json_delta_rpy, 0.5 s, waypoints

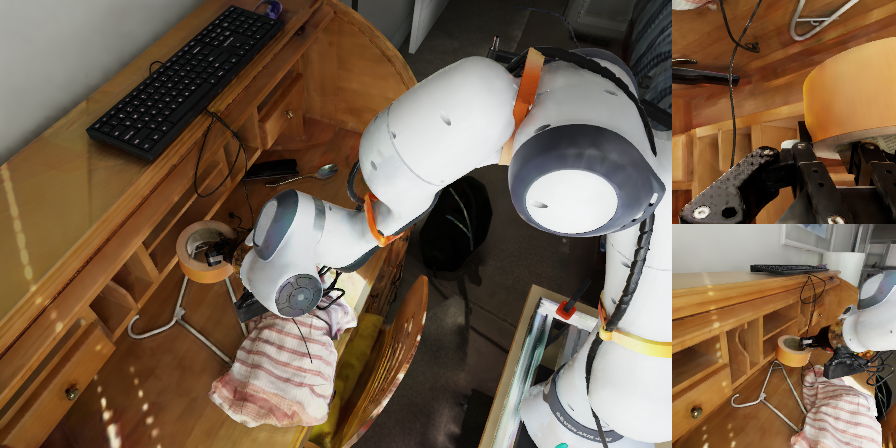R 691 17 203, 75 -39 -54, 51 85 10, 26. Camera 236 414 963, 29 -54 -79, -88 -47 0

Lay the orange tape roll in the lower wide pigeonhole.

{"arm": {"position": {"x": 68.7, "y": 4.2, "z": -2.8}, "rotation": {"roll": -0.8, "pitch": -2.7, "yaw": 4.0}, "grip": 0.01}}
